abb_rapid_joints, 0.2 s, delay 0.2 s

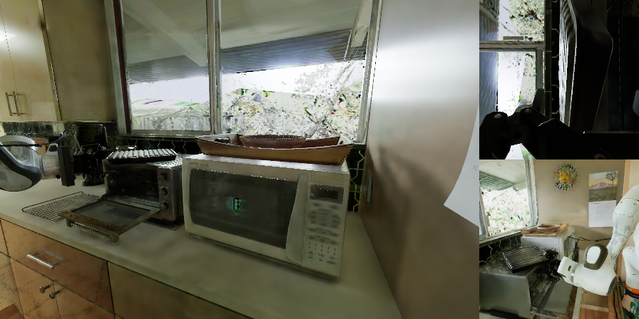R joints 17 -10 37 -142 -100 108 48, 488 282 263, 95 -30 -2, -1 2 -100, 89. Camera 31 -590 422, 86 47 -18, 48 -88 0
MoveAbsJ [17.1,-9.7,36.8,-142.1,-100.2,107.6,47.9], vmax, fine, tool0;
g_MoveTo 88.8;

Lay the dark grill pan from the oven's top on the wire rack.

MoveAbsJ [17.4,-10.2,36.5,-142.3,-100.8,107.1,47.5], vmax, fine, tool0;
